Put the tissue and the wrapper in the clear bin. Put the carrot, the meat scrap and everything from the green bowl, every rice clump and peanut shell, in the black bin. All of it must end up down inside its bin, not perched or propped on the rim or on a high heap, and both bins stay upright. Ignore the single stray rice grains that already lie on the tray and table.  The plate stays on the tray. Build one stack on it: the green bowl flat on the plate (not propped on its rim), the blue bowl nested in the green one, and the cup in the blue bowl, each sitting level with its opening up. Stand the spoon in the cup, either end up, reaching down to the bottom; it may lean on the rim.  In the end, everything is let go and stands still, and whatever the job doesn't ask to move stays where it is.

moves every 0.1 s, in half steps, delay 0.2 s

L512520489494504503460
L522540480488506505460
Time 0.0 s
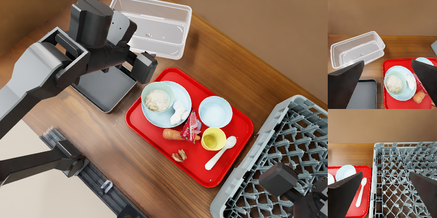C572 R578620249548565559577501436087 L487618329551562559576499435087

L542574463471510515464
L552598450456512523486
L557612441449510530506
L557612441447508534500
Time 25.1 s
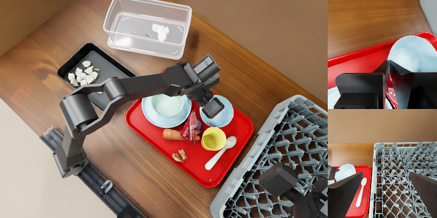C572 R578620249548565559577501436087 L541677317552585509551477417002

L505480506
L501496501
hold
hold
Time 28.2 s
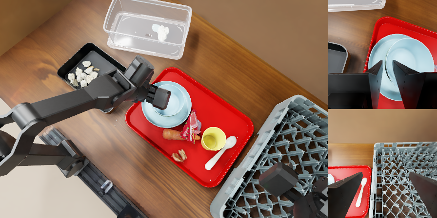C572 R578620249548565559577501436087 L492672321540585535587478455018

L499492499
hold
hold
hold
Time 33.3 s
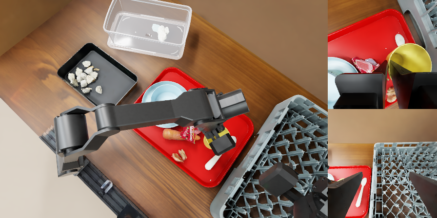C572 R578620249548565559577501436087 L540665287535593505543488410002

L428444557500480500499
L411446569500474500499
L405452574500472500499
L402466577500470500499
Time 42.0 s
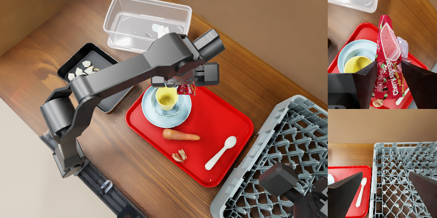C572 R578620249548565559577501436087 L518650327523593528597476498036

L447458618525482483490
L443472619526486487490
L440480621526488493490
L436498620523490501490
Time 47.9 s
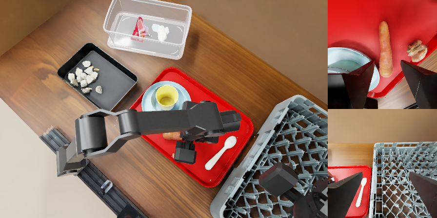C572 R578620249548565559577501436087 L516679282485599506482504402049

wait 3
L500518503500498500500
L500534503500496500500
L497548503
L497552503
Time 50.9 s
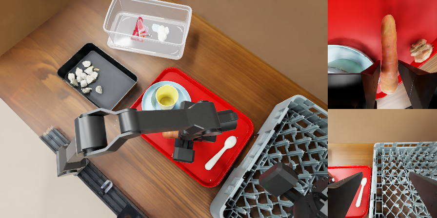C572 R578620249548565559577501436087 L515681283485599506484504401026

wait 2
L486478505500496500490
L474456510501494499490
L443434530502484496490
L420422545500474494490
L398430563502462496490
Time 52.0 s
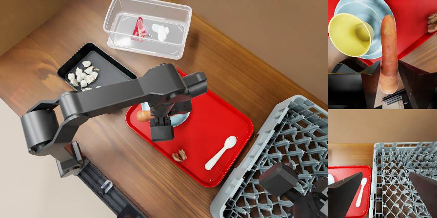C572 R578620249548565559577501436087 L490660299488599504518506402026

L384506580492440510490
L391536576488440511490
L397556574487442509490
L418588558487454509490
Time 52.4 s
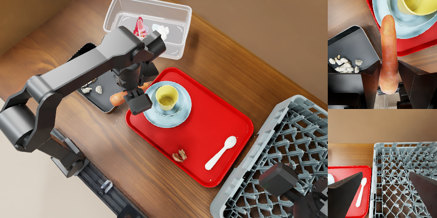C572 R578620249548565559577501436087 L467661315484598493556503417026

L439610546488466508490
L469604525493482504490
L487584512497492500490
L498550504
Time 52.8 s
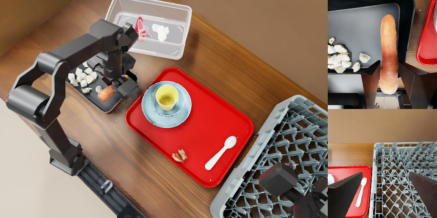C572 R578620249548565559577501436087 L454681325483597482575501434026

L499526501
L500510500
L500504500
hold
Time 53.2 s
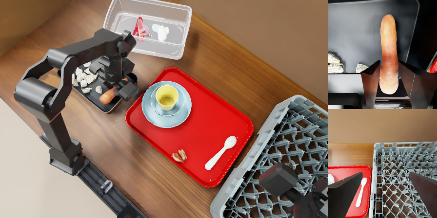C572 R578620249548565559577501436087 L454688325483597481576501435026

hold
L500500500500500500520
L501500499499500501520
L505478503499500501519
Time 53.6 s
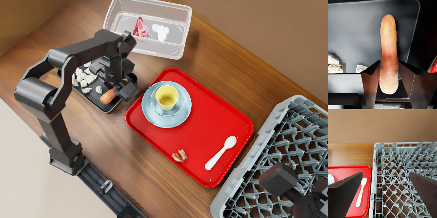C572 R578620249548565559577501436087 L454688326483597482576501435027

L507456507
L508446509
L508446509
L505468506
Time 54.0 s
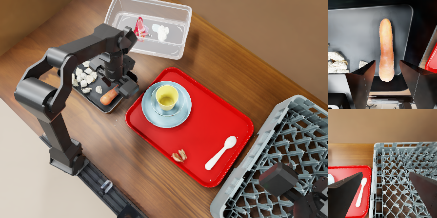C572 R578620249548565559577501436087 L455681327483597481575500434044

L501488501
hold
hold
hold
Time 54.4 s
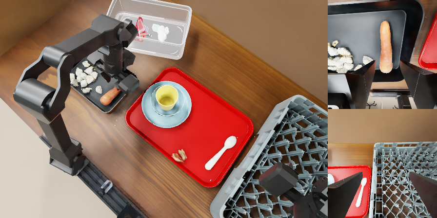C572 R578620249548565559577501436087 L456677327482596480575500434044

L522498477501510499515
L546494456503520500515
L575492427504532499505
L591490410504538499500
L600492402509532495500
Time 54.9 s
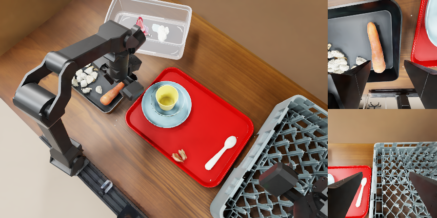C572 R578620249548565559577501436087 L464676320481597485567502426058

L602494401512522492500
L602504401514500485500
L603512402515482478500
L603516399510482478500
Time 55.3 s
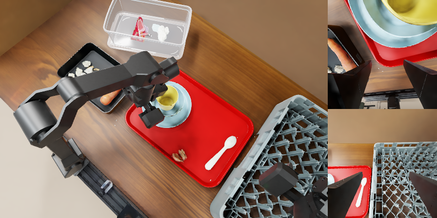C572 R578620249548565559577501436087 L484675299484599495554505416059

L603516399505490479500
L602510401501506486500
L602506401499514490500
L585502421499516493500
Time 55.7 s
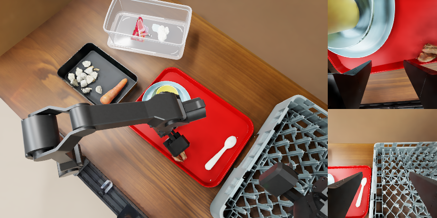C572 R578620249548565559577501436087 L505678280498600501561502421059

L563502438500514497500
L530500470500508500500
L509500492
hold
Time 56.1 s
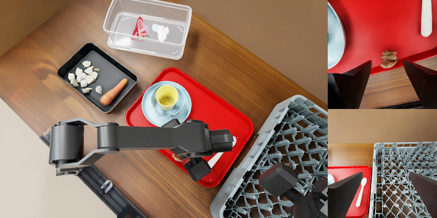C572 R578620249548565559577501436087 L518679266500600500552500415059

hold
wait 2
L500518500500496500500
L500536500500490500500
L499550499500492500500
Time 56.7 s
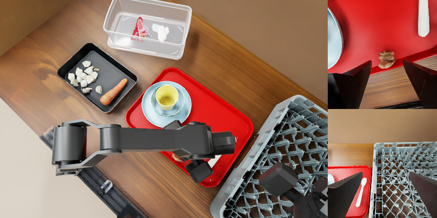C572 R578620249548565559577501436087 L518680267500600500553500415059

L501552499500494500500
L500538500
L500522500
L500508500
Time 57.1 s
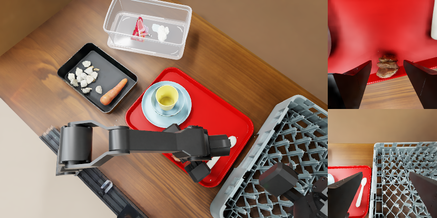C572 R578620249548565559577501436087 L518689267500600500557500418059

hold
hold
hold
L500500500499500499467
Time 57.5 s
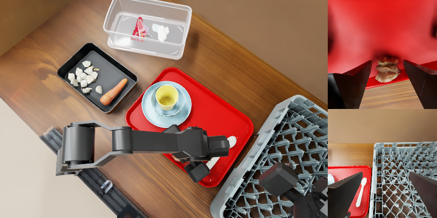C572 R578620249548565559577501436087 L518690267500600500557500418059

L500500500500500500467
L500500500500500500481
hold
hold
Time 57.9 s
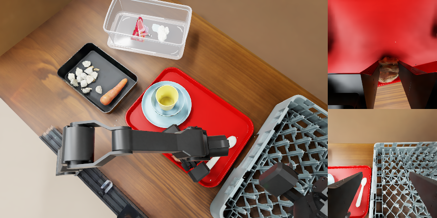C572 R578620249548565559577501436087 L518690267500600500557500418027

hold
L500494500
L500488500
L497474500
L500462500
L500462500
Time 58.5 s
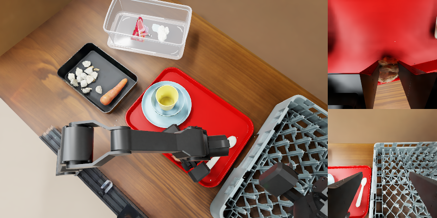C572 R578620249548565559577501436087 L518688267500600500557500418028

L500466500
L500482500
L500492500
hold
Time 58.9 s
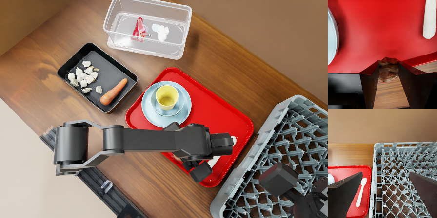C572 R578620249548565559577501436087 L518681267500600500557500418028

hold
L482502519500494500500
L464504538500486500500
L434500570500474500500
L416492589500466500500
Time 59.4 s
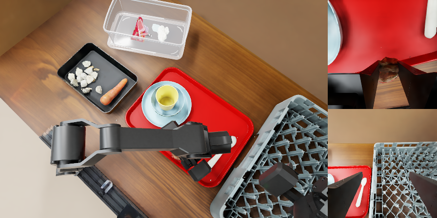C572 R578620249548565559577501436087 L514682270500600500560500420028

L406486598500458500500
L404484600500454500500
L404482600500450500500
L403480601500448500500
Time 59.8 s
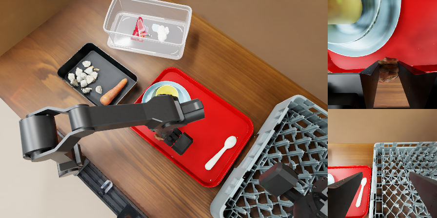C572 R578620249548565559577501436087 L497679289500600500580500440028

L401482600500446500500
L401482600500446500500
L401486600500444500500
L403488601500446500500
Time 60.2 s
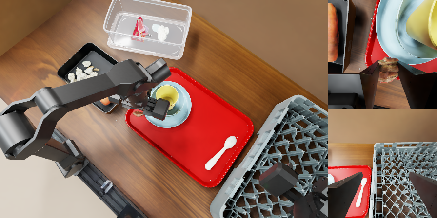C572 R578620249548565559577501436087 L478675309500600500597500474028

L404498603500448500500
L403508601500450500500
L410532592500456500500
L419550584500462500500
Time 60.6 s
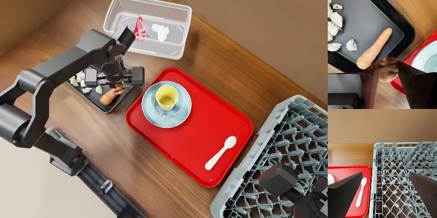C572 R578620249548565559577501436087 L458674330500600500599500511028

L450564553500478500500
L477566526500490500500
L495546507
L499526501
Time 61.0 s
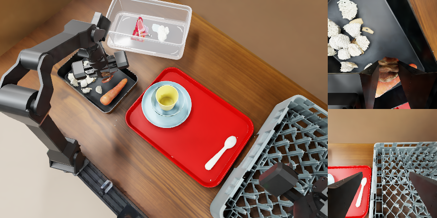C572 R578620249548565559577501436087 L447686341500600501596500528028

L499508501
hold
hold
hold
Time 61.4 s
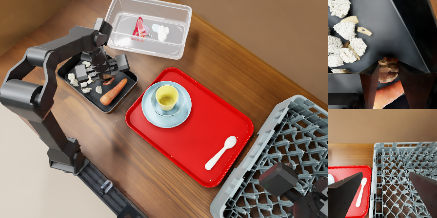C572 R578620249548565559577501436087 L447689341500600500596500528028

L500500500500500500520
L503498500500502500520
L501476499500500500510
L499454499
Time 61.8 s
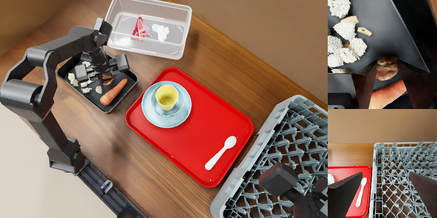C572 R578620249548565559577501436087 L447689341500600500596500528051

L500442500
L499444499
L501464501
L500488500
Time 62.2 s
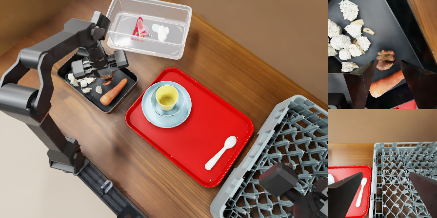C572 R578620249548565559577501436087 L447679341500600500596500528047

hold
hold
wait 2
L522490486500504500460
L545482470500508500460
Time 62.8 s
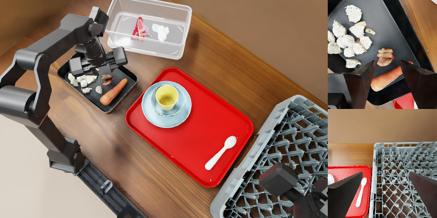C572 R578620249548565559577501436087 L447678341500600500596500528047

L578466449503510500469
L595456436503508500490
L606452429504504499500
L607452428504500499500
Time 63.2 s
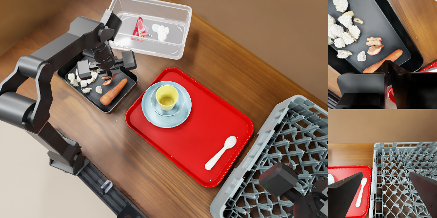C572 R578620249548565559577501436087 L461672333500600502597500522000

L610456428506494497500
L610460425506490497500
L610468425506486495500
L614474424506482492500
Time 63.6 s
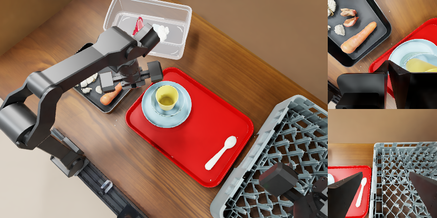C572 R578620249548565559577501436087 L483663318500600506597498525000

L614490424505478490500
L614498424503476492500
L613510425502472490500
L614518427501470489500
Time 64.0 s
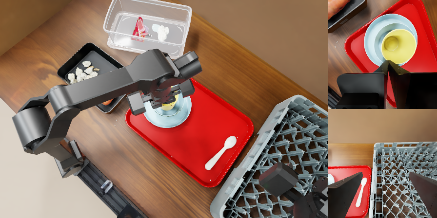C572 R578620249548565559577501436087 L506661303504599510592492538000

L614528427499472487500
L613534428499472487500
L612540427501472489500
L610542428499474490500
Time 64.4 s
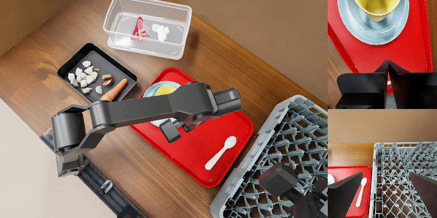C572 R578620249548565559577501436087 L528666288509599513582485555000

L607544428498480491500
L607542431496484490500
L584534446497490494500
L562524458499494496500
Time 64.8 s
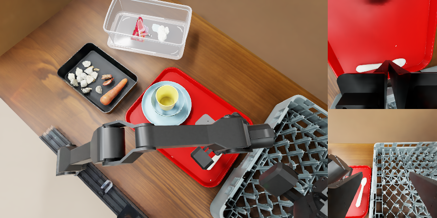C572 R578620249548565559577501436087 L550676274513598514572481567000

L529510482
L507502493
hold
hold
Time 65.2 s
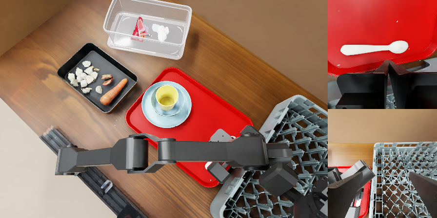C572 R578620249548565559577501436087 L557679269514598515569480569000

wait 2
L501516501
L501534499
L501548499
L501550499
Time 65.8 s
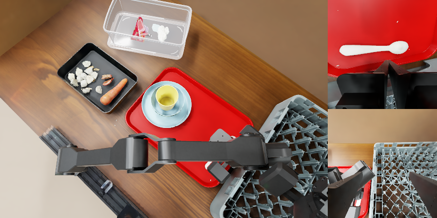C572 R578620249548565559577501436087 L557682269514598515569479569000

L501536499
L501522499
L496508504
L488504511
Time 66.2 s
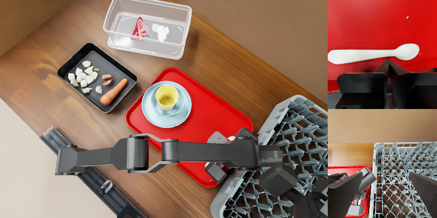C572 R578620249548565559577501436087 L557690269514598515569480569000

L479502519
L475500526
L472502528
L472502528
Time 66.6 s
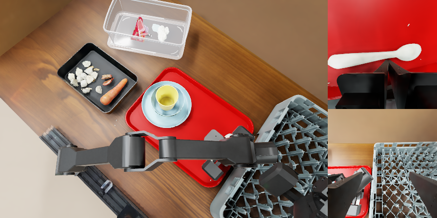C572 R578620249548565559577501436087 L554690272514598515569480569000

L478502520
L485502516
L491500508
L497500503
